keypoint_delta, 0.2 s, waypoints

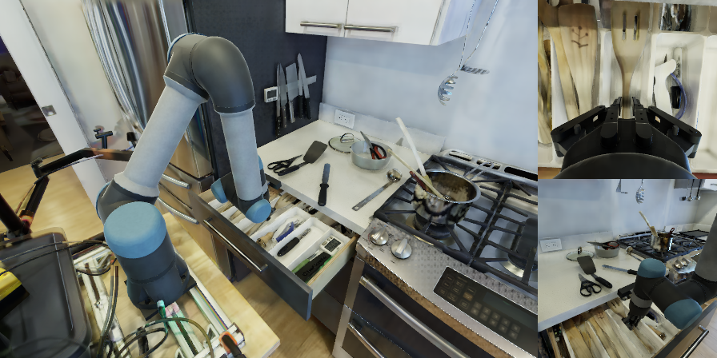R -37 745 798, 13 98 13, 71 0 -70, 20. Camera 641, -2 58 82, 100 3 0

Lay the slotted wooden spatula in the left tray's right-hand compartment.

R500500501487501510512500485
